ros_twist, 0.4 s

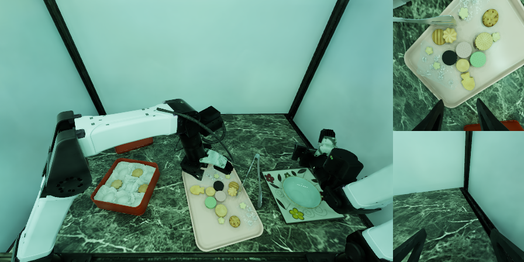R 352 -434 123, 96 -24 -15, -24 -97 -2, 94. L 246 -13 114, -1 -22 -98, -91 41 -8, 51. Camera -87 1 580, 76 1 -65, 0 -100 -1

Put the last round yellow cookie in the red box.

right_twist: {linear: {x: 0.000, y: 0.000, z: 0.000}, angular: {x: 0.00, y: 0.00, z: 0.00}}
right_gripper: {position: 0.094}
left_twist: {linear: {x: -0.136, y: -0.105, z: -0.108}, angular: {x: 0.10, y: 0.06, z: -0.89}}
left_gripper: {position: 0.050}
